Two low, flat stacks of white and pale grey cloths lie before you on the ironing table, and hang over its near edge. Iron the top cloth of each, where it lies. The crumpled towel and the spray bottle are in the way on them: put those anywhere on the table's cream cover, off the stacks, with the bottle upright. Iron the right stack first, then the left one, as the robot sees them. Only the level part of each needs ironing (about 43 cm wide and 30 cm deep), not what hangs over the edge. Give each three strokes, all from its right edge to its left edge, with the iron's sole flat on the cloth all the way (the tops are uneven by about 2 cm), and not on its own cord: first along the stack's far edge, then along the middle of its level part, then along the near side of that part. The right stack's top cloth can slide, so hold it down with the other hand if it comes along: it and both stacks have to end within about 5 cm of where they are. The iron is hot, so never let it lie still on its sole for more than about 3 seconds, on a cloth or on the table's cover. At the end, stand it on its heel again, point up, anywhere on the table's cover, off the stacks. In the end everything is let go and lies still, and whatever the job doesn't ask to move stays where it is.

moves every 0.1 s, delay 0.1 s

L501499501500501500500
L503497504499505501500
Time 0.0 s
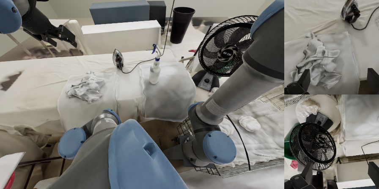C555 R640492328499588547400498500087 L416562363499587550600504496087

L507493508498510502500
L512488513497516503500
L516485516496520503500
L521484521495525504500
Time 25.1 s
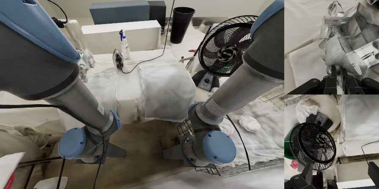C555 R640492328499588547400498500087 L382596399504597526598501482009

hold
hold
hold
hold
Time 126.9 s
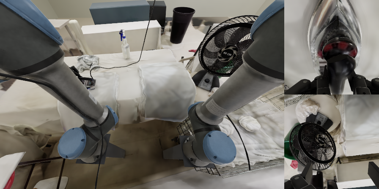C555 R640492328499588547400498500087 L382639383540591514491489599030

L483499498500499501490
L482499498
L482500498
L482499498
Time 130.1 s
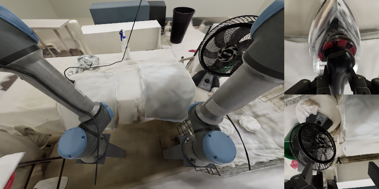C555 R640492328499588547400498500087 L338640379542590515489489599030

L487501498
L488501498
L487500498
L483500497
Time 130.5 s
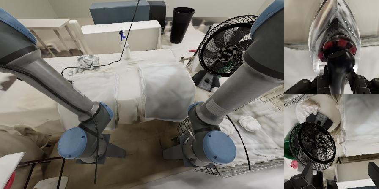C555 R640492328499588547400498500087 L333640378542590515489489599030

L483500497
L483501497
L484501497
L484493498499500505490
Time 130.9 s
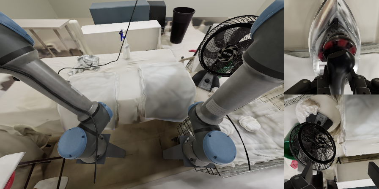C555 R640492328499588547400498500087 L327640378542590515489489599030

L485485498499500509490
L495472500497500512490
L507466502496500512490
L528461506494499512490
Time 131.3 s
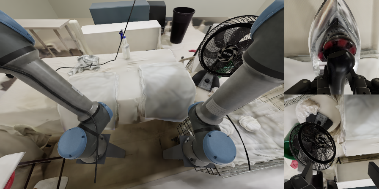C555 R640492328499588547400498500087 L324634377532594513490490599030

L540460510495499513490
L550458512495499513490
L549458512495500513490
L549458512496500508490
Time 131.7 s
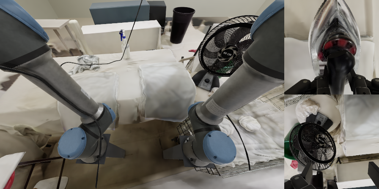C555 R640492328499588547400498500087 L338620381517598507491495599030

L550459513498500504490
L550459512
L550458513
L531472508
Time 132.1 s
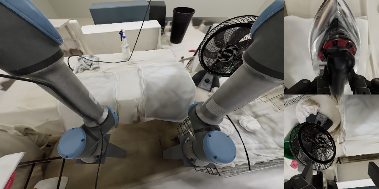C555 R640492328499588547400498500087 L356605385512599504491497600030

L513487504
hold
hold
hold
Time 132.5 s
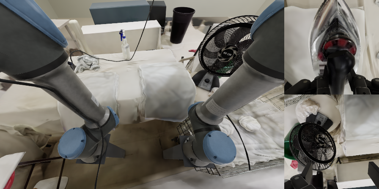C555 R640492328499588547400498500087 L362600387512599504491497600030

hold
hold
hold
hold
